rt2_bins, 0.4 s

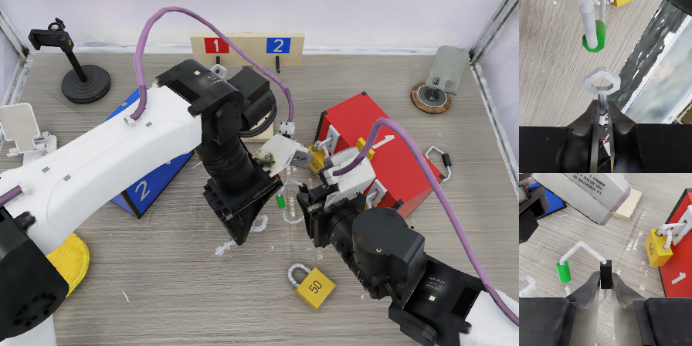R 264 -89 174, 87 41 -28, 43 -90 0, 10. L 210 15 161, -31 -37 -88, -77 -45 46, 7. Camera 5 0 720, 48 -2 -88, -1 -100 2

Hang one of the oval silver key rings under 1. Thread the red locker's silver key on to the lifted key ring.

0 126 129 128 128 128 128 255 128 127 128 128 127 128 255
